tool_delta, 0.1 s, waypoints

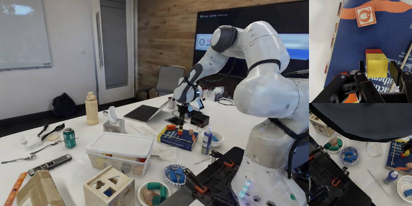R 204 562 1067, 0 100 -1, -14 -1 -99, 43. Camera 667, 1 35 94, 100 -4 0

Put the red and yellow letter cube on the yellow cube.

R500502492499500500499
